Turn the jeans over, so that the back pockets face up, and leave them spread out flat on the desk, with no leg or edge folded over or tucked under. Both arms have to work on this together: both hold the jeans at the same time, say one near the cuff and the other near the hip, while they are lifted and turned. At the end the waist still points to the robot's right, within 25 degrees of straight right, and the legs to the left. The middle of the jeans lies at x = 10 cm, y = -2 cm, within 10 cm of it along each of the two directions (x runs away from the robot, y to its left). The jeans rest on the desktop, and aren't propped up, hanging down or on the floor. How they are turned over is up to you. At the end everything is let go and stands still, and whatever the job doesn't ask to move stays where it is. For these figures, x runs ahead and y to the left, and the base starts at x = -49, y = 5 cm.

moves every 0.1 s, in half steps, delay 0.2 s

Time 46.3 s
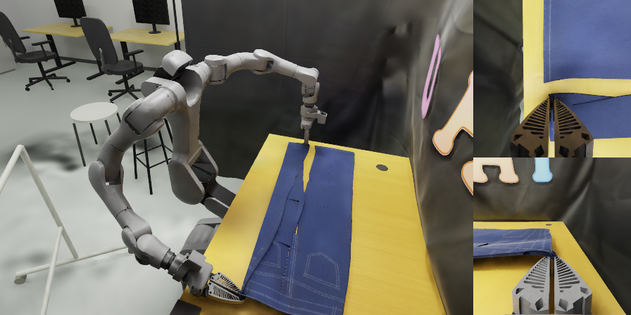C534 R508715371590531469468498405007e388665467 L604718608507600499467501405009e533591612 E500536

hold
L500500500
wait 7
Le493522511
Le485546520
L473522509502500506500e487556517
L462532519505500509500
L462530525506498511500
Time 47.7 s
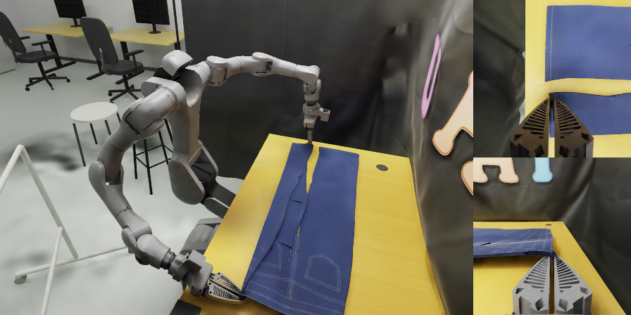C534 R508715371590531469468498405007e388665467 L609715605511599497467500406009e532594613 E500536

L473518526506498506500
R500500500501500502507 L486506521
L487508517
L492504513
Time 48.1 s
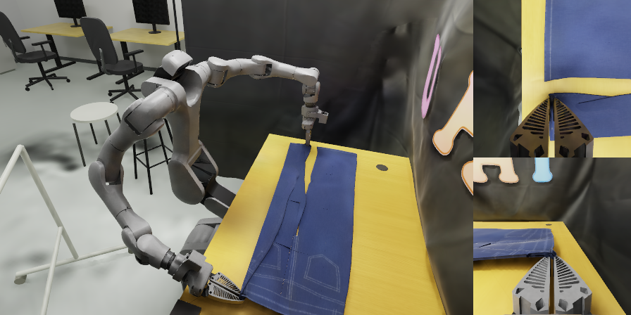C534 R509715371590531469468498405006e388665467 L606718605508600497467500405009e531597614 E500536

L496502512
L496502512
L496502512
L496502508
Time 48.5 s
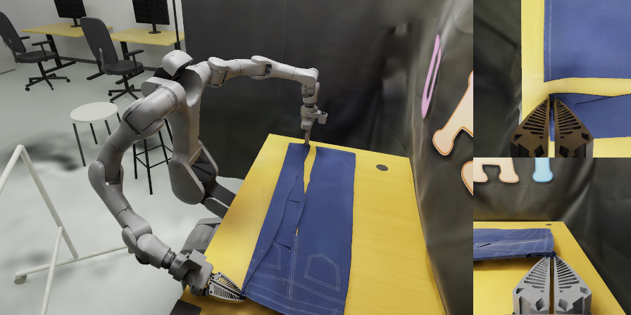C534 R509715372590531469468498405005e387665467 L605718606508600498467501405009e531598614 E500536

L498502507
L498500507
L497488511498500492500
R499500498499502498500 L495476516495500485500
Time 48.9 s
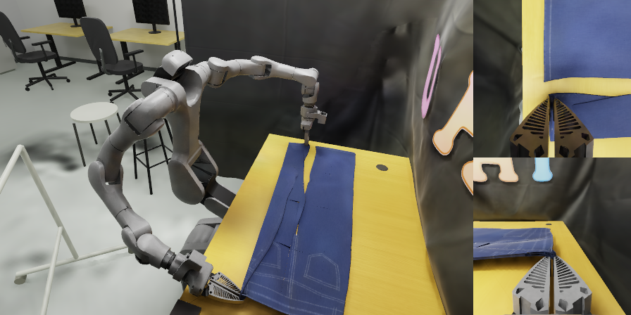C534 R509715372590531469468498405005e387664467 L604718607508600498467501405009e529597616 E500536

L496462518491498473500
R502502499 L502452518493498473500
R504502501 L497468524497498478500
R506500500 L483486520494500475500e394540543
